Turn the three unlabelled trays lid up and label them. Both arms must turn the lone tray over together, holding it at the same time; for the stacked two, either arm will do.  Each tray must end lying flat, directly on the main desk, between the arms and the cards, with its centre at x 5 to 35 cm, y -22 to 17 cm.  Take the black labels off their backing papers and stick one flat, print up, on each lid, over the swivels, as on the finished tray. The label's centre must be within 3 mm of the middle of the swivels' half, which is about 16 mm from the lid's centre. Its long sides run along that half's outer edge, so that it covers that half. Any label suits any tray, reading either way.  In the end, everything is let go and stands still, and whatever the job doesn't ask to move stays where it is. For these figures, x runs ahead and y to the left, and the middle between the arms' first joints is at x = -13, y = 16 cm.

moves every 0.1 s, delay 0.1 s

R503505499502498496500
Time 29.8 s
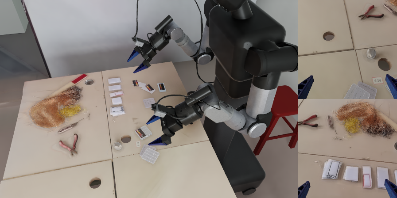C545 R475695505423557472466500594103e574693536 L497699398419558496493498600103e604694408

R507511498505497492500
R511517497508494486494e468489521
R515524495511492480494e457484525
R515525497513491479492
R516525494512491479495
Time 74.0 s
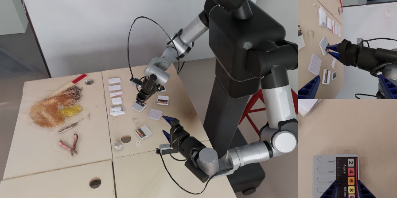C545 R489752492467591527563500578028e541678531 L515712421441516579496402517084e614678375

R500504501
R500503501
R500503500
R500503500
R501502500
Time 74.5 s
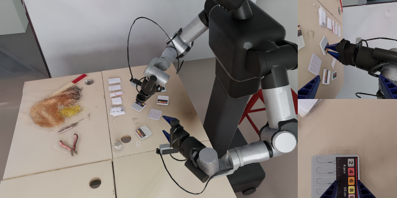C545 R488753493467590527562500578028e540677531 L515712421441516579496402517084e614678375

R501500500500500499514e494495503
R502498500500500499510e493494504
R501499501500500500506
hold
hold
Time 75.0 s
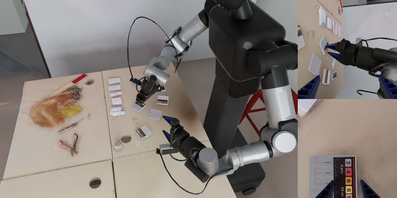C545 R489752493467591527563499578038e538676532 L515712421441516579496402517084e614678375

hold
R500493499
R500487500
R508485511498506499500
R517485522496512498500
R531493539495519497500
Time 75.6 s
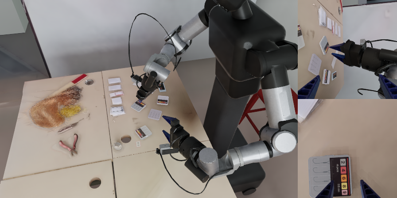C545 R491747496470591528568500574038e539675536 L515712421441516579496402517084e614678375

R539499548493524496500
R543502553492526495500e526500555
R542501552492527496500e528494556
R539501550493525496500
R540502547493524496500
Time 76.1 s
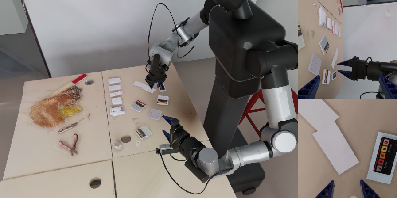C545 R511747521489596525594502535038e551676560 L515712421441516579496402517084e614678375

R525504531496515497500
R513506515498507498500e507488518
R503503504e498490511
R500501503
hold
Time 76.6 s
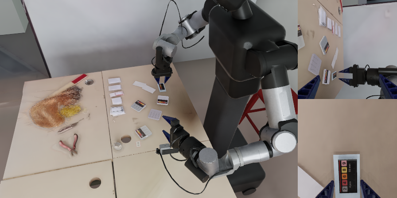C545 R521748533497598521599499516038e560673572 L515712421441516579496402517084e614678375

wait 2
R501507496
R503514493
R503514496
R501512500e496497501
R501508501e494494503
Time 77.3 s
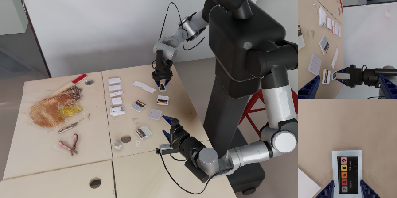C545 R521753530497598520599500516038e561674571 L515712421441516579496402517084e614678375

R500505502
R500503501
R500503501
R500502501500500500481
R500501501500500500481e494494503
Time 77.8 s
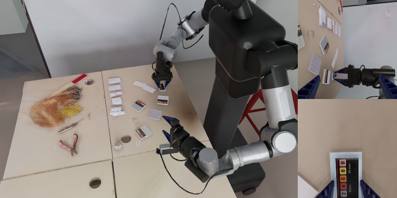C545 R521755530497598520599500516034e559673571 L515712421441516579496402517084e614678375

R501502501500500500488e493493503
R501502501501500500491
R501495501501500500491
R501489501500500500491
R498482492500496500490
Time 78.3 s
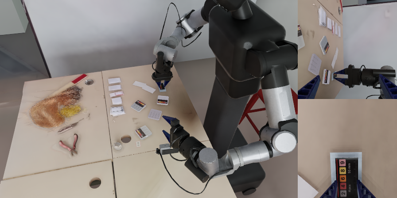C545 R521754531497598521599500516028e556671572 L515712421441516579496402517084e614678375

R496478484500493500490
R492486464499483500490e474497483
R490496451500476500490e468500471
R488499446500474501490
R488499447500474501490
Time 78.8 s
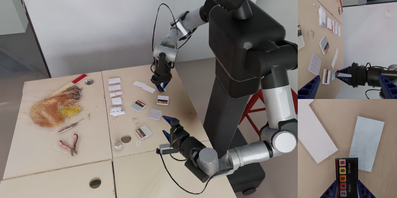C545 R518748515492598519590500543028e546670563 L515712421441516579496402517084e614678375

R488500448500475500490
R487500448501475500490
R487500447501474500490e476493456
R488500446500474500490e479490456
R487500450500475501490
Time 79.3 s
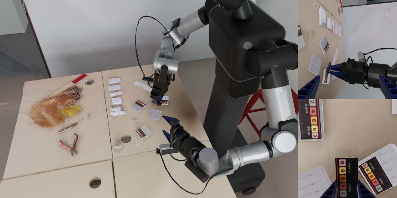C545 R512748486484598512559500581028e535670542 L515712421441516579496402517084e614678375

R488501451500476500490
R491502467501485500490
R494502482501493501490
R498502494501497500490
R499500498
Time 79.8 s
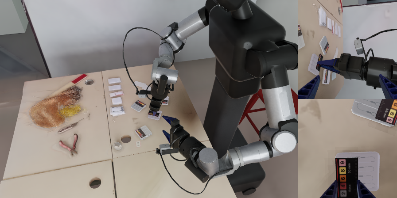C545 R507748468480598507532499595028e530667526 L515712421441516579496402517084e614678375

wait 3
R501502502
R502504503499499500490
R502507503
R502509502
R501508501
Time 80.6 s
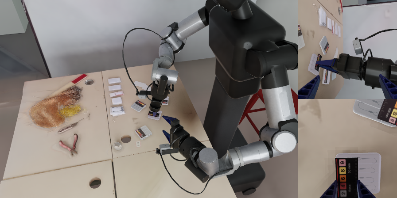C545 R507750468480598506531500595028e531668527 L515712421441516579496402517084e614678375

R501507501
R501506500
R501505500
R501504501
R501504501
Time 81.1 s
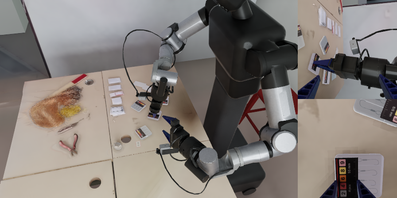C545 R507752468480598506531500595028e531669526 L515712421441516579496402517084e614678375

R501504501
R501503500
R501500500500500500514
R502498500500500500510
R502499501500500500506
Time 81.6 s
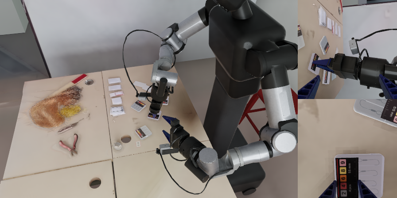C545 R507753468480598506531500595034e531669526 L515712421441516579496402517084e614678375

hold
hold
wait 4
R500494500
R500488500
R499480505499495502500
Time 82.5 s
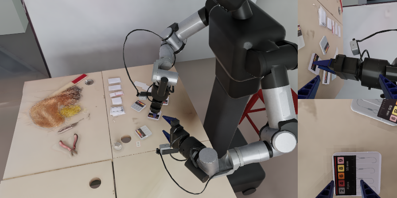C545 R508751469480598507531500595038e531668528 L515712421441516579496402517084e614678375

R499474511499491503500
R502473521498483505512
R502474528497476508512
R505477533498474508515
R506476532497474508509
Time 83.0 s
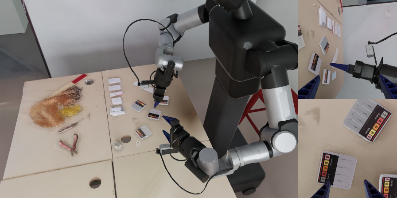C545 R508739480470595498503503600050e530661545 L515712421441516579496402517084e614678375

R505476532497475508513
R506476533498475508509
R506476532497475508513
R506477533497475508509
R506477534498475508513
